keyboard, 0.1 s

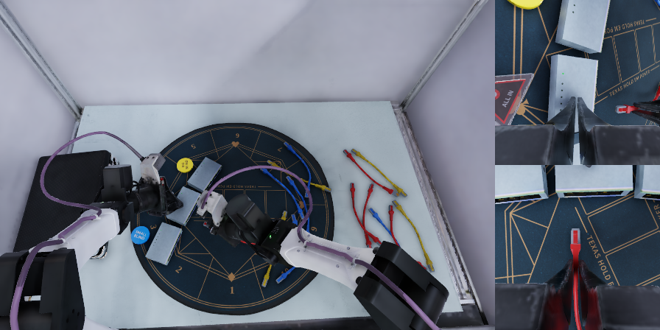R -63 793 229, -70 63 32, 42 1 91, 6. L -178 792 302, 56 65 51, 82 -50 -27, 0. Camera 837, 2 88 47, 100 -2 0

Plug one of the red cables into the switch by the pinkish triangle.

R> a1 f3 x6
